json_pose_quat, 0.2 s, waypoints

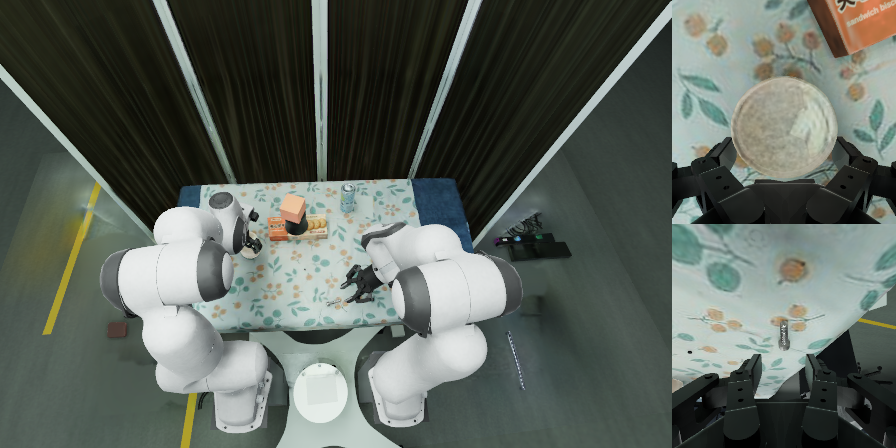R 254 -96 72, -21 68 -71, -95 -30 0, 40. L 438 272 64, 1 0 -100, -37 -93 0, 85. Camera -106 -23 1238, 47 -3 -88, -3 -100 2
{"right": {"position": [0.254, -0.096, 0.072], "rotation": [0.229, -0.745, 0.546, 0.308], "gripper": 0.040}, "left": {"position": [0.438, 0.272, 0.064], "rotation": [0.001, -0.982, 0.187, -0.004], "gripper": 0.085}}

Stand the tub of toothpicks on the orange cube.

{"left": {"position": [0.451, 0.266, 0.057], "rotation": [0.002, -0.984, 0.179, 0.001]}}
